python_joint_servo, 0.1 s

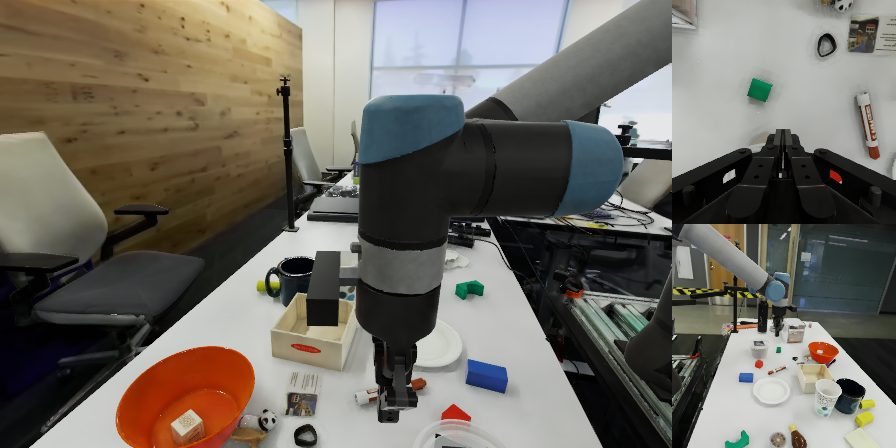R joints -162 -77 110 -123 -90 5, 457 286 142, 0 0 -100, 23 -97 0, 1. Camera 445 553 437, 24 -91 -34, -97 -26 1
arm.servo_j([-2.832, -1.344, 1.923, -2.143, -1.572, 0.082])
arm.gripper.move(0.001)

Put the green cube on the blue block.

arm.servo_j([-2.818, -1.307, 1.899, -2.158, -1.572, 0.138])
arm.gripper.move(0.041)
